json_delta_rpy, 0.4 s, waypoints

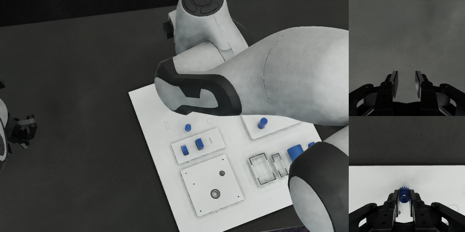R 555 -93 55, 0 0 -100, 18 -98 0, 14. L 430 290 181, 0 0 -100, 18 -98 0, 26. Camera 157 26 1007, 31 -6 -95, -18 -98 0

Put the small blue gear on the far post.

{"right": {"position": {"x": 3.5, "y": 0.8, "z": -2.8}, "grip": 0.00}, "left": {"position": {"x": -0.1, "y": 0.1, "z": -0.1}, "rotation": {"roll": 0.0, "pitch": 0.0, "yaw": -0.1}, "grip": 0.31}}
